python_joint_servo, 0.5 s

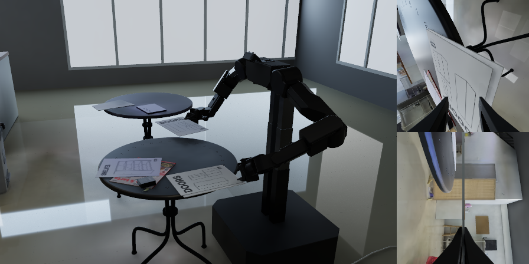R joints 19 65 33 -74 18 -56 -36, 300 -446 59, 84 55 0, 0 0 100, 2. L joints -6 -66 -19 89 -64 11 55, 318 360 49, 26 -75 -61, -5 62 -78, 35. Camera 983 1690 791, -32 -88 -34, -94 34 0
right.servo_j([0.326, 1.134, 0.584, -1.285, 0.319, -0.970, -0.627])
right.gripper.move(0.002)
left.servo_j([-0.100, -1.150, -0.332, 1.552, -1.119, 0.197, 0.965])
left.gripper.move(0.035)

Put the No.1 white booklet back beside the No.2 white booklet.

right.gripper.move(0.000)
left.servo_j([-0.142, -1.212, -0.303, 1.466, -1.070, 0.297, 1.026])
